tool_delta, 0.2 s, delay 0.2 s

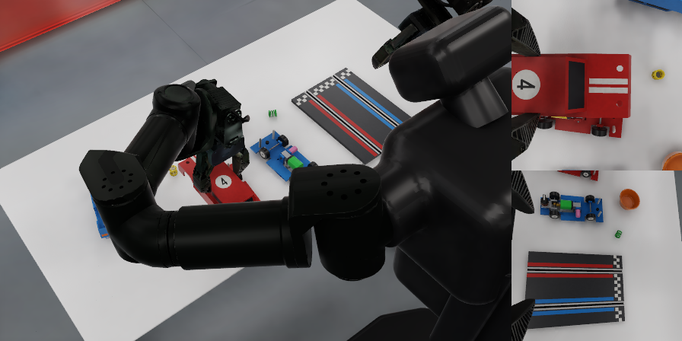R 274 915 1020, -38 91 17, 74 19 64, 96. L -81 1038 789, -1 100 2, 79 0 61, 64. Camera 1170, -1 78 62, 100 1 0

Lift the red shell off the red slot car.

R500500500500500500500 L499448499500500493488
